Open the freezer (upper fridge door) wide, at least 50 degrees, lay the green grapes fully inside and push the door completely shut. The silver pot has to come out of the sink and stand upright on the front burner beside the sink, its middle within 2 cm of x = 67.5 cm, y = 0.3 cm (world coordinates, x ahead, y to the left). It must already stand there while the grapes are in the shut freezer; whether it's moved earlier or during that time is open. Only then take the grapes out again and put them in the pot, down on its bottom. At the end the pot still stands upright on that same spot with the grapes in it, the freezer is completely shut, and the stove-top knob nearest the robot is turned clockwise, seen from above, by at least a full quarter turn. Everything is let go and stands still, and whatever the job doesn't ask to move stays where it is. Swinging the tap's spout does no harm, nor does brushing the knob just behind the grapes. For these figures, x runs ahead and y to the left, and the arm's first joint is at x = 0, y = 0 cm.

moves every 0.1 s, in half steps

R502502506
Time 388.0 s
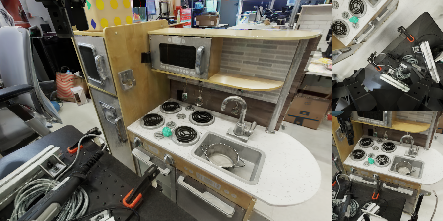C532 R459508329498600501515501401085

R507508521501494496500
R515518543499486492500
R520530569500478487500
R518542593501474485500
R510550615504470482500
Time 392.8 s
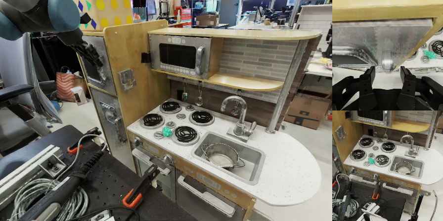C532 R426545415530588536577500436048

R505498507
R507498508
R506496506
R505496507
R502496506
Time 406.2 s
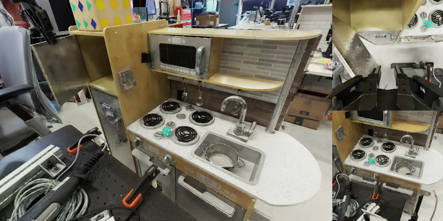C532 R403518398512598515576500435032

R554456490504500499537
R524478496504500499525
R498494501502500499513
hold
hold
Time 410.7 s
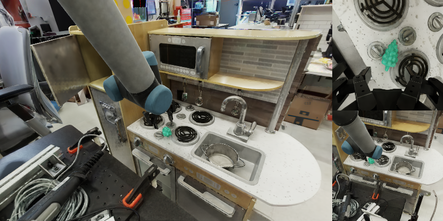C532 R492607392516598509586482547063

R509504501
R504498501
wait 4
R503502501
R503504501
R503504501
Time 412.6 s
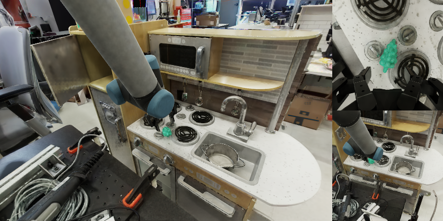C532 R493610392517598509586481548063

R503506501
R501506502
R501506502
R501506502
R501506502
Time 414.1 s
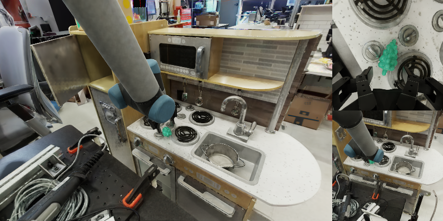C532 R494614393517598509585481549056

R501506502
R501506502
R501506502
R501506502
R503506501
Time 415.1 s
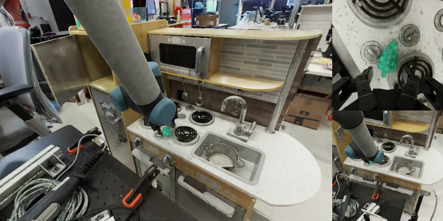C532 R494616393517598509585481549056

R501506502
R501508502
R501508502
R501506502
R501506502
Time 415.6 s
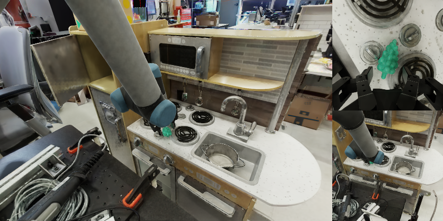C532 R495617393517598509585481549056

R501506502
R501506502
R501506502
R501506502
R501506502
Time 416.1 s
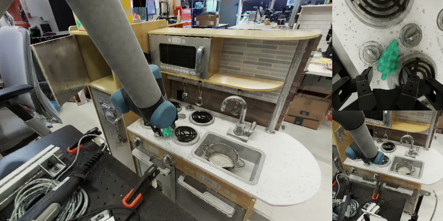C532 R495619393517598509585481549056

R501506502
R501506502
R501506502
R503506501
R503506501
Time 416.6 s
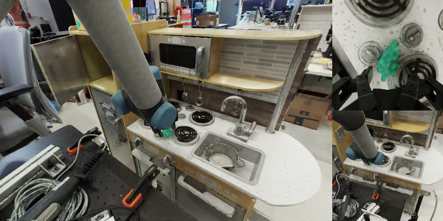C532 R495620393517598509585481549056

R501506502
R501504502
R501504502
R501504502
R501506502
R501504502
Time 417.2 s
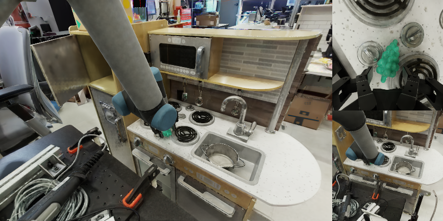C532 R495621393517598509585481549056

hold
hold
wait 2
R501500502500500500460
R500500500500500500460
R500500500500500500460
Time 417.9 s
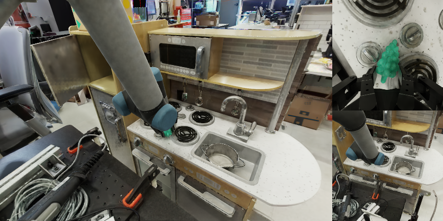C532 R495621394517598510585481549041

R497502499500500500460
R497502499498500501460
R497502499498500501460
hold
hold
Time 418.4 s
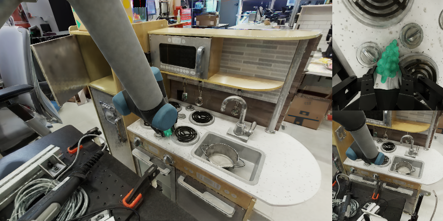C532 R495621394517598509585481549040

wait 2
R497492497
R496482495
R494474496
R492472496
R483454493
R473436490
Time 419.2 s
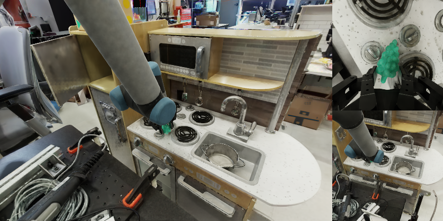C532 R494614393516598509585481549040

R478450493
R489476498
hold
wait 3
R489494500504502501490
R478488499507504502490
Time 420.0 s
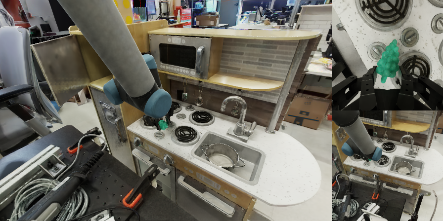C532 R490609392516598510585481548040

R470482500510506503490
R471482502508506504490
R471482502508508504490
R471482502510508503490
R471482502510508503490
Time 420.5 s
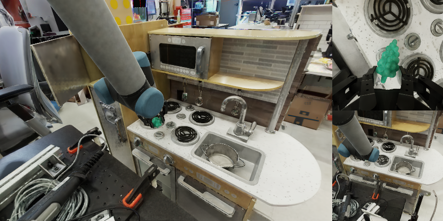C532 R484606392515598515589480542040

R473484503509506501490
R473484503507506502490
R473484503509506501490
R471482502510506503490
R471482502510506503490
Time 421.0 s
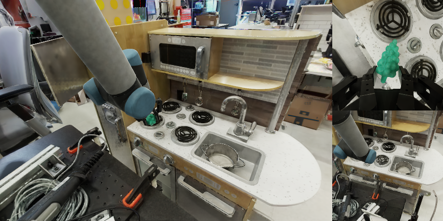C532 R478602392514597521591479536040

R471482502508506504490
R471482502508508504490
R471482502510508503490
R472482504510506503490
R473484503509506501490
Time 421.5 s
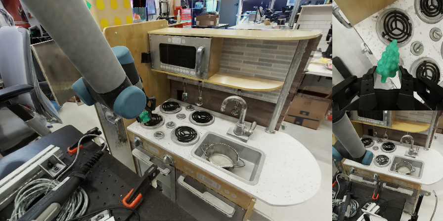C532 R471598392513596526593479530040

R472482504507506502490
R471482502508508504490
R471482502510506503490
R471484502510506503490
R471482502509506501490
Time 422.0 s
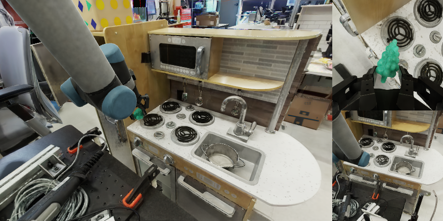C532 R465595392513594531595479524040

R471482502508508504490
R473482501508506504490
R471484502510506503490
R472482504509506501490
R471482502510508503490
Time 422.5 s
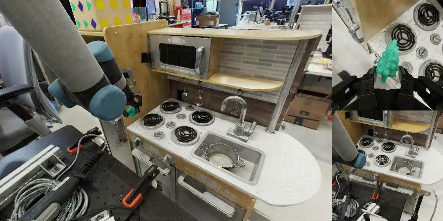C532 R459591393513592536596480517040

R471482502508506504490
R471484502510506503490
R471482502509506501490
R471482502510508503490
R473482501508506504490
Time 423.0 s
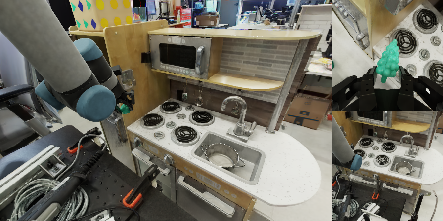C532 R452587393513590542598481511040

R473484503508506504490
R472484504507506502490
R469484502509508501490
R471482502510508503490
R471482502510506503490
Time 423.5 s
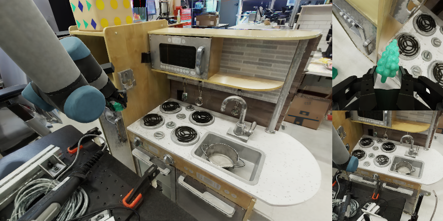C532 R446584393513588546598483504040

R471482502508506504490
R471482502507506502490
R473484501507506502490
R472484505507506502490
R474486509507504502490
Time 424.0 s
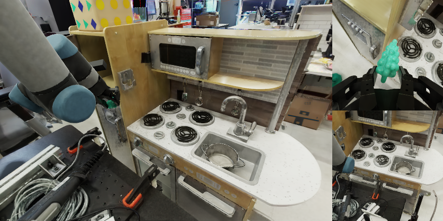C532 R440580394514585550599485499040

R472486512507504502490
R472486512507504502490
R470486511505506502490
R472486512505506502490
R472486510505504502490
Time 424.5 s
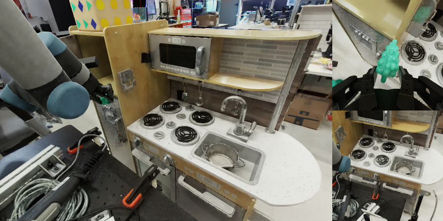C532 R433577396514583553599487494040

R476486510504504501490
R476488515
R477490519502502499490
R476490523
R479492524504502501490
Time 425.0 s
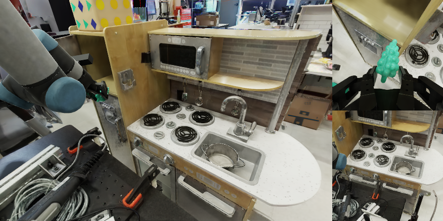C532 R427575399515582555599487492040

R477492525
R477492525
R477490525
R481492524
R483492525
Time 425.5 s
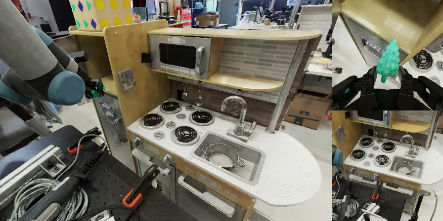C532 R422573404515582556599488491040

R485494529
R486494532
R486496532
R485498531
R485498531
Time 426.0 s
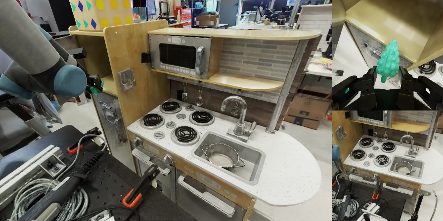C532 R419572411515582556599487491040

R485498531
R489498523
R496500525
R502502529
R504502537
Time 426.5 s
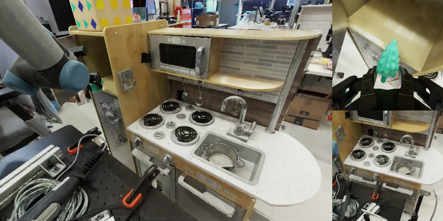C532 R417571417515582556599487491040

R504502535
R505502534
R504502535
R504502535
R503502527
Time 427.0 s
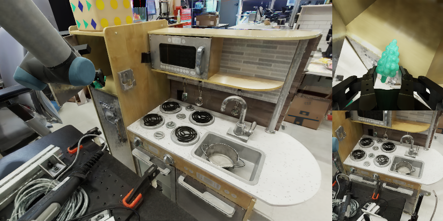C532 R418571424515582556599487491040

R507504525
R511504526
R513504531
R516504533
R514504533
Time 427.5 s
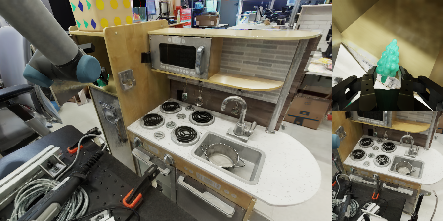C532 R420571430515582556599487491040

R516504533
R515504531
R514504529
R515504531
R515504531
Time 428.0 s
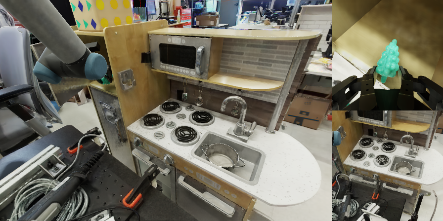C532 R423571436515582556599487491040

R516506533
R515506531
R516506533
R514504529
R510510524
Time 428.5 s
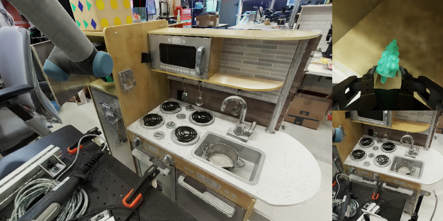C532 R426572443515582556599487491040

R508516518
R506522513
R505520509
R503514503
R503506503
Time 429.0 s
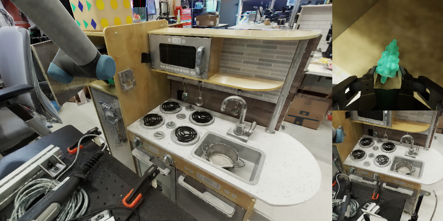C532 R427575445515582556599487491040

R503502503501500502515
R503504501501500502515
R501504502500500500515
R501504502500500500509
hold
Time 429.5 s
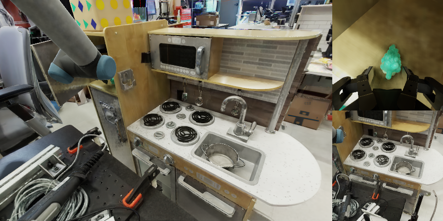C532 R427576445515582556599488491055

hold
hold
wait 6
R495466479
R489434455
R490440459
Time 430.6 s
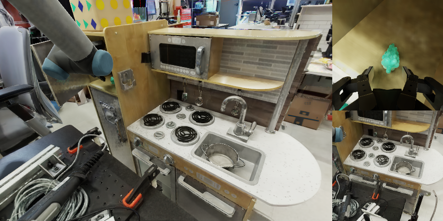C532 R426569440515582556599488491054

R496474482
hold
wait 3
R495498487501504502500
R490496476501508504500
R485494469504512505500
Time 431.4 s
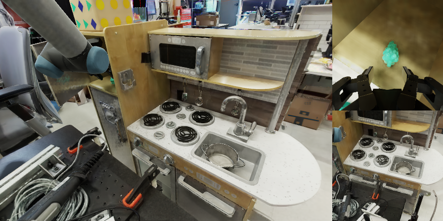C532 R424568437515582556599490488054

R486494471504512505500
R485494469501512504500
R485494469501512504500
R485492469501512504500
R490494478501508504500
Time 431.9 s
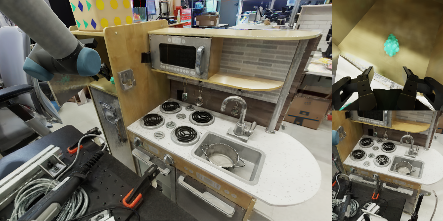C532 R422567431518581556597493479054

R488494479501508504500
R488492477501508504500
R485490469502512506500
R485490469502512506500
R484490467500512506500
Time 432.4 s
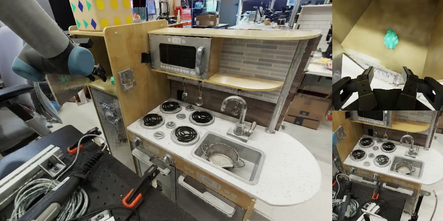C532 R419565425519581555596497471054

R487492475501508504500
R483474468496512508494
R475458458495516510494
R467422448486518515485
R466406450483516519490
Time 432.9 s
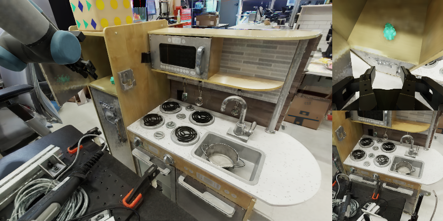C532 R414556416518586548592503461043

R465386453479516520480
R463384454479518520488
R461380454479518520478
R461380454480518522488
R463380454480518522479
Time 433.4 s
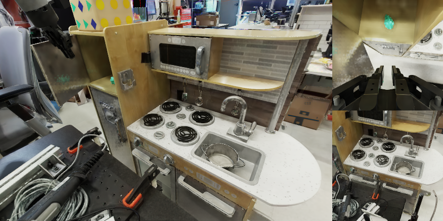C532 R406530405508595531584510447016

R463378454480518522488
R467408467484512516484
R472436480489508512495
R472470493496502506500
R469480496498502505500
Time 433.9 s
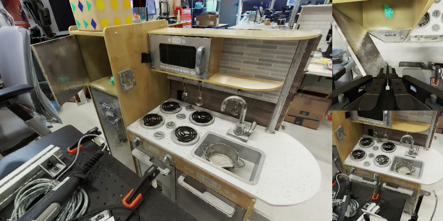C532 R400515400500598520579513440001

R470488500
R469492502497500503500
R468494505
R463498504497500503499
R466498505
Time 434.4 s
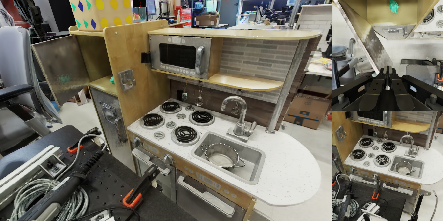C532 R393513400498598519579513440001

R466500505498500505499
R466500505
R465500504
R465500504499500503499
R466500505
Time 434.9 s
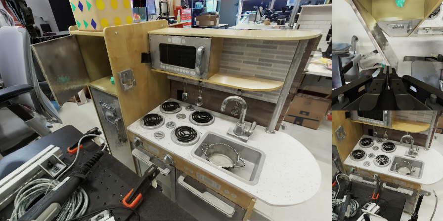C532 R386513401496598518578514439001

R467500507497500503499
R466500505
R466500505497498503499
R472500504
R478510503
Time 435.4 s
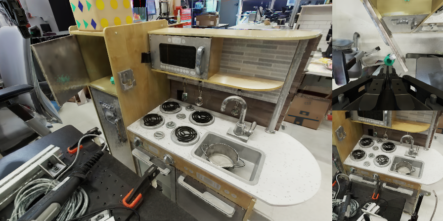C532 R378514402493599516578515440001

R482520502499500503499
R486520503
R492522501
R497528499
R499536498
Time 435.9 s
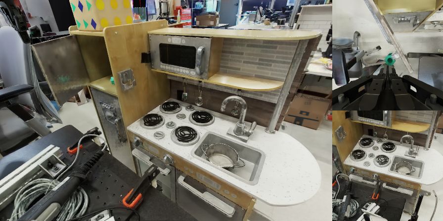C532 R376518402492598515578516440001

R499536498
R499528498
R510524499501500497499
R518522498
R516518499
